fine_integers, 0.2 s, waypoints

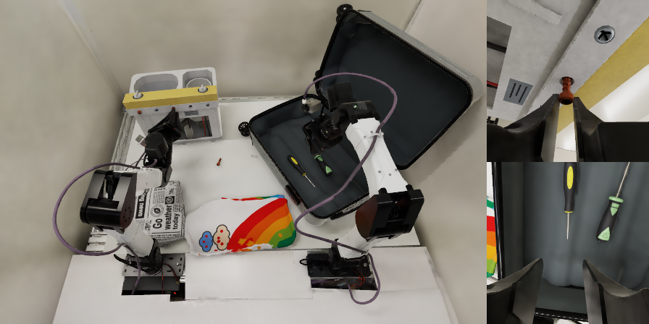R 327 -240 228, 36 27 -89, 59 -81 -1, 42. L 475 256 234, 99 10 -2, -3 48 87, 13. Camera -174 -17 949, 53 2 -85, 1 -100 -2
32660,-23980,22804,-27723,-9043,-6575,4180,47500,25554,23351,7720,14746,9003,1285

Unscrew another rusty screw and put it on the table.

32659,-23976,22803,-27710,-9052,-6563,4184,47244,25589,23185,7802,14832,9098,0
